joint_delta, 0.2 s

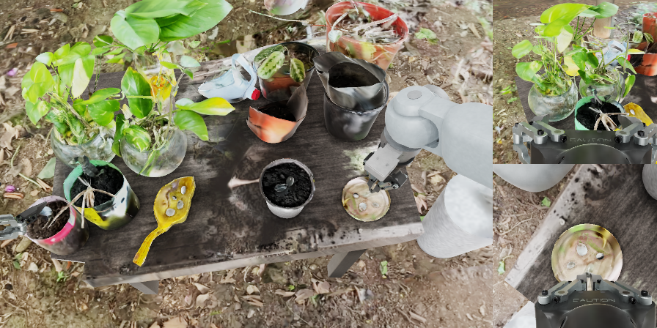R joints -143 -48 90 83 5 6 -65, 510 -242 36, 0 0 -100, 72 69 0, 7. L joints 131 -27 -103 -113 -65 34 30, 421 448 246, 74 -30 -60, -38 -93 0, 101. Camera 144 27 882, 46 3 -89, 0 -100 -3

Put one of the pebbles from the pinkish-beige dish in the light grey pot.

R550507519527527494451493
